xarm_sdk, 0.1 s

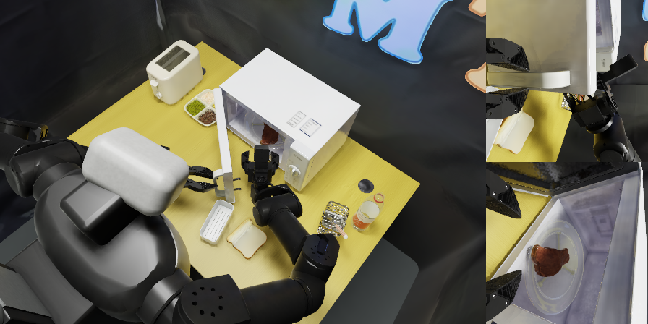R 559 84 101, 68 56 -48, 64 -77 0, 77. L 342 100 154, 60 -72 -34, -77 -64 -1, 23. Camera 16 -332 1194, 37 34 -86, 67 -74 -1
right.set_servo_cartesian([558.6, 84.1, 100.7, -179.9, -61.3, 39.4])
right.set_gripper_position(709)
left.set_servo_cartesian([342.3, 100.5, 153.7, -178.8, -70.1, -51.2])
left.set_gripper_position(216)

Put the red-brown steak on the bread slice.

right.set_servo_cartesian([567.7, 89.2, 102.1, -180.0, -61.2, 39.0])
right.set_gripper_position(716)
left.set_servo_cartesian([342.4, 100.4, 153.7, -178.9, -70.1, -51.1])
left.set_gripper_position(0)
